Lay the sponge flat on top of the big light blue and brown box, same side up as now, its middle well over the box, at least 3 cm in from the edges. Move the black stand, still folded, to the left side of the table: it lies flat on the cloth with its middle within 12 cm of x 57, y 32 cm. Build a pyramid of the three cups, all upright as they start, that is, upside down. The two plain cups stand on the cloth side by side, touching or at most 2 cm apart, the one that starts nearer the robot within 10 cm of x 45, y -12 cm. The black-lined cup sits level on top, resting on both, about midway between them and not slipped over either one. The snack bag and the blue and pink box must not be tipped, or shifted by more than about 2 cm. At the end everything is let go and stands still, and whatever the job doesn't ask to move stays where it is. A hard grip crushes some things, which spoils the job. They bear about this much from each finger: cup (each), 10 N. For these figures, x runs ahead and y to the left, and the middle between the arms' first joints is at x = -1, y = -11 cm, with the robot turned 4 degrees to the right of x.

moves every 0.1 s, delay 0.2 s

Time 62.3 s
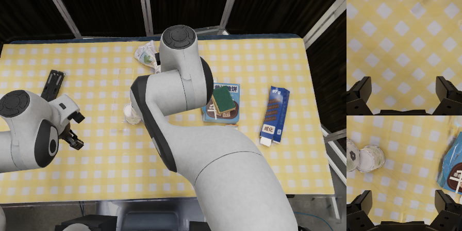C573 R502699325500600499596500526076e528592217 L412715295500600499571499430076e420590194

hold
hold
hold
hold
hold
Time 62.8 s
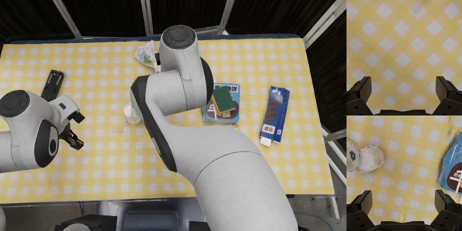C573 R502699325500600499596500526076e528592217 L412715295500600499571499430076e420590194

hold
hold
hold
hold
hold
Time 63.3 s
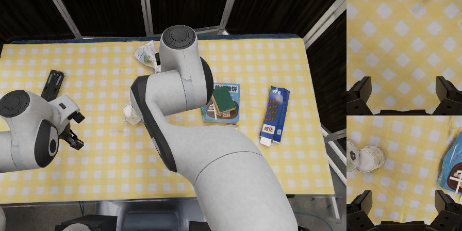C573 R502699325500600499596500526076e528592217 L412715295500600499571499430076e420590194

done
